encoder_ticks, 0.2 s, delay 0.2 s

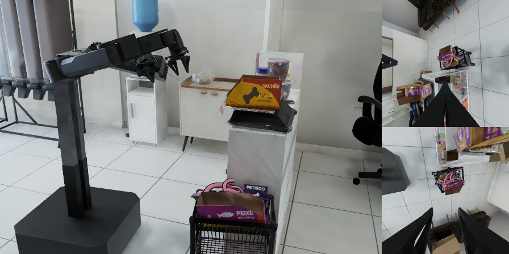R joints -106 18 89 -52 -88 48 89, 708 -105 302, 31 3 -95, 94 -13 30, 51. L joints 73 -21 -56 113 48 -29 -81, 529 -34 233, 56 -51 -65, -71 10 -69, 0. Torso joints 74. Base. Camera 1189 -1778 659, -24 91 -34, 97 25 0
838,2252,3055,1455,1041,2598,3057,51,2876,1809,1405,3337,2595,1721,1129,0,74,0,0,2048

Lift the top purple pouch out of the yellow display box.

838,2252,3055,1455,1041,2598,3057,50,2876,1809,1405,3337,2595,1721,1129,0,74,20,0,2056
